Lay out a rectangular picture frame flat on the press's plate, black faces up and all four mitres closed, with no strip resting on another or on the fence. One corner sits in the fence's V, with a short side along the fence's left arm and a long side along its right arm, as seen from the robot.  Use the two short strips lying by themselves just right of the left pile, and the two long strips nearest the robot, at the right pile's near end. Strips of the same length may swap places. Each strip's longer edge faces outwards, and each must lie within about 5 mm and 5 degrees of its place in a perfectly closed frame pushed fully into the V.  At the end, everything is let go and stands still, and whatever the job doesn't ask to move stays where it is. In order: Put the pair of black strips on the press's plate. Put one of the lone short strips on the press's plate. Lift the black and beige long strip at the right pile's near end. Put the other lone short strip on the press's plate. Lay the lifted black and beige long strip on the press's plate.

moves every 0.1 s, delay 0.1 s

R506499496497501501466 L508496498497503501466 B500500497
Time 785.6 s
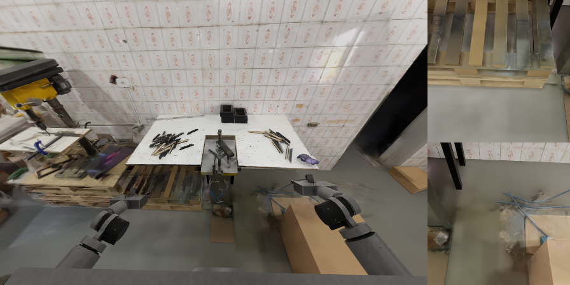C540 R610666369504564576600497498078e614635250 L392685365499565576600501500078e387638244 E500539

R513495493494504502466 L514497494494506503466
R519493488490506503487 L524493492491511506487
R524492485487506504500e533486520 L531490490489514507500
R531491481483508505500e542480526 L538486489486517508500
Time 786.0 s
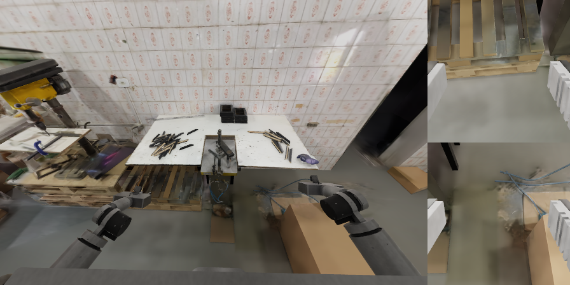C540 R614666364505572569600499494046e616634253 L400682364504571571599505489046e384637248 E500539

R538491477480509505500 L545483487484519509500
R538488475479510506500 L547481488484520510500
R539487474478510506500 L548481488484521510500
R539488475478510507500e529469529 L549479488484521509500
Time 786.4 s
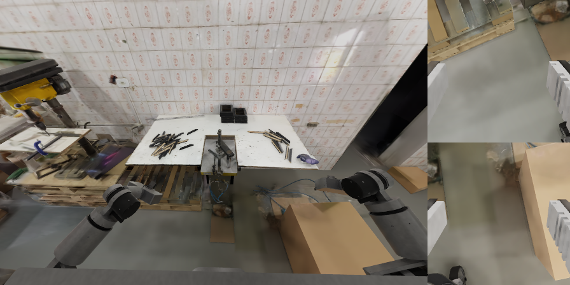C540 R631664352505592539598504479045e632624266 L423673358512587549589513455045e387632269 E500539

R537488475479510507500e531466525 L548479488484520509500
R536487476481509505500 L547479489485520509500
R532489479482509505500 L546480490485519509500
R527490482484508505500 L540483490486517508500
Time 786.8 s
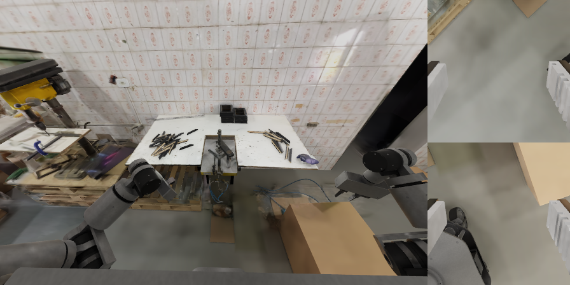C540 R645661341500599511594504465045e641613275 L442665353511596527571511430045e398622288 E500539

R523490485487506505500e517470514 L535484491488515507500e523459534
R519492488489505504500e516471510 L528488492490512506500e516461529
R516493490491505503500 L522490495492510505500
R511494494494503502500 L515493496494507503500
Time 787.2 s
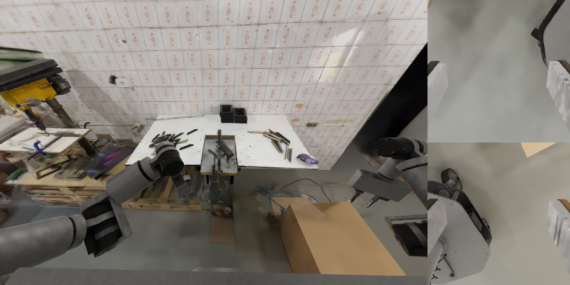C540 R657658332492599486589501454045e648601282 L459658349503600506550504413045e412604303 E500539

R507495496496502501500 L510495496496505502500
R503496499 L505499497498502501500e500488507
R500497502e504493501 Le495493505
R500497502e504494500 L497502499
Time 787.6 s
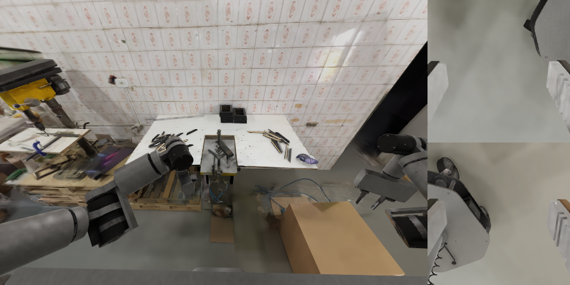C540 R660657330490598481588499452045e648597284 L464656348501600501544501410045e417597306 E500539

R500497502 L497502499
R499497502 L497502498
R499497502 L497502498
hold
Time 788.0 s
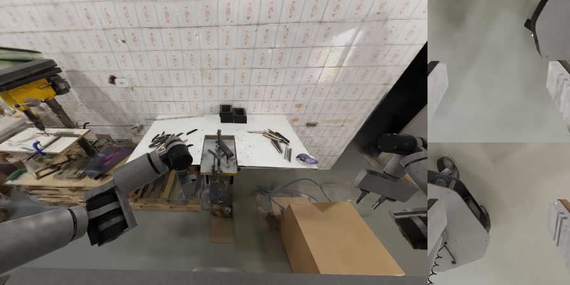C540 R660657330490598481588500452045e649596284 L464656348501600501544501410045e416597307 E500539

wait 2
B505500501
B510500501
B515500501
B518500501
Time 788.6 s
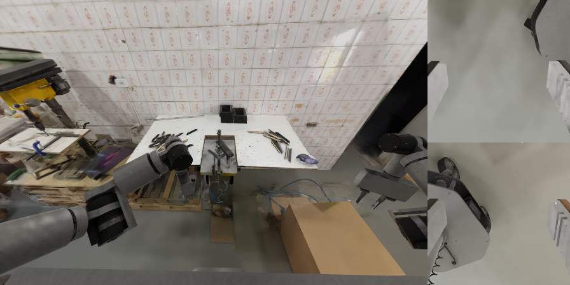C540 R660657331490598482588500452045e649596285 L464656348501600501544501410045e416597307 E500539

B520500501
B520500501
B520500501
B520500501
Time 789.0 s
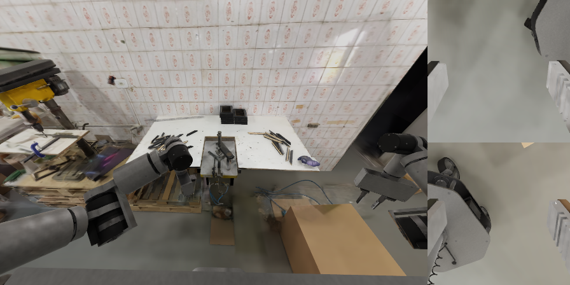C540 R663656327490598482588500452045e652596281 L467656346501600501544501410045e419597305 E500539

B520500501
B520500501
B521500501
B521500501
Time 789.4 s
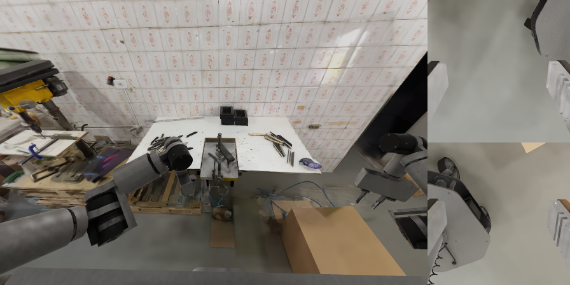C539 R662651333490598482588500452045e652590287 L466650351500600501544501410045e418591310 E500539

B521500501
B520500501
B520499501
B520499501
